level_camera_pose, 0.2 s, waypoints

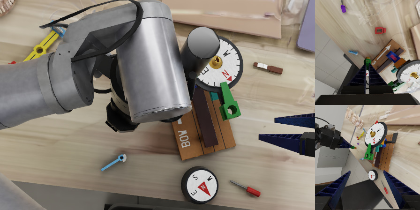R 283 645 70, -80 58 16, 60 71 37, 102. L 43 673 104, -2 100 0, 63 1 78, 9. Camera 847, 12 98 16, 99 -12 0
R571661268420558516560571537102 L511668276498600500563501578009

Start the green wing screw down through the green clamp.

R577664263413544523549570552103 L536656276497600499581503559000
